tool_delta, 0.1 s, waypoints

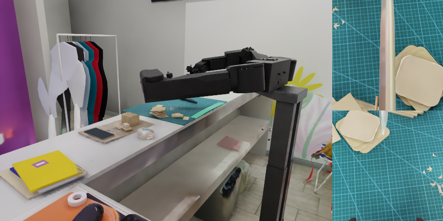R 141 309 1493, -47 71 -53, -75 0 67, 39. L 9 330 1342, 41 80 44, 75 -1 -66, 12. Camera 441, 0 29 96, 100 0 0

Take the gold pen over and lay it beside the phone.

R483485470500499500501 L481493471509500490488
